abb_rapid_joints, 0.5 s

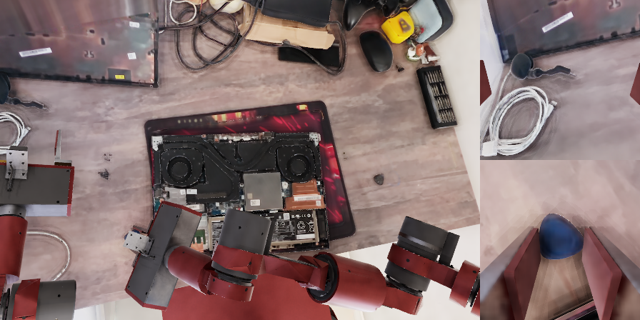R joints 126 -121 -146 -64 12 75 6, 254 256 17, 28 47 -84, 87 -50 0, 28. L joints -63 -88 108 -130 27 38 -3, 461 413 78, 92 -2 -39, -15 -94 -30, 92. Camera 252 168 686, 18 -20 -96, -17 -97 17
T_ROB_R: MoveAbsJ [126.4,-121.5,-146.5,-63.9,12.4,74.8,5.7], vmax, fine, tool0;
T_ROB_R: g_MoveTo 28.1;
T_ROB_L: MoveAbsJ [-62.6,-88.0,107.6,-130.2,27.3,38.5,-3.2], vmax, fine, tool0;
T_ROB_L: g_MoveTo 92.0;

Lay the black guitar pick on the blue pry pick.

T_ROB_R: MoveAbsJ [126.2,-121.6,-146.2,-63.7,11.9,74.5,5.6], vmax, fine, tool0;
T_ROB_R: g_MoveTo 38.9;
T_ROB_L: g_MoveTo 90.9;
